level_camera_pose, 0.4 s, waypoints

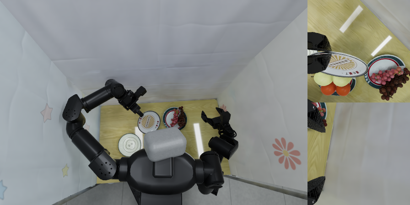R 393 1129 313, -19 57 80, 97 -1 23, 92. L -72 1182 278, 33 92 -19, 66 -37 -66, 4. Camera 1373, 1 95 30, 100 -1 0
R598782328481557580597499523092 L482795320533592481566463434004

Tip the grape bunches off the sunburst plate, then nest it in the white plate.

L477800314534585460546448428000
